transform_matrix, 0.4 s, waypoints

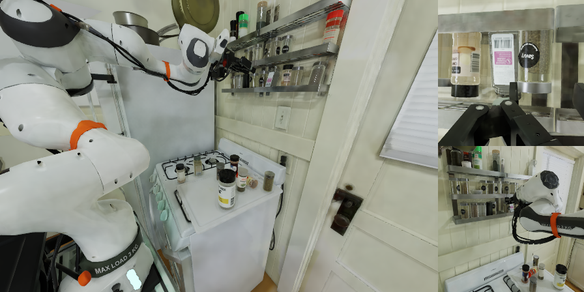R 670 71 599, 85 -41 -33, 42 91 -2, 54. Camera 17 -368 500, 66 66 -36, 71 -70 1
matrix: -0.310 0.422 0.852 0.670 0.119 0.906 -0.406 0.071 -0.943 -0.024 -0.332 0.599; gripper: 0.054

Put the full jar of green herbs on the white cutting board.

matrix: -0.314 0.430 0.847 0.737 0.144 0.903 -0.405 0.037 -0.938 -0.005 -0.345 0.575
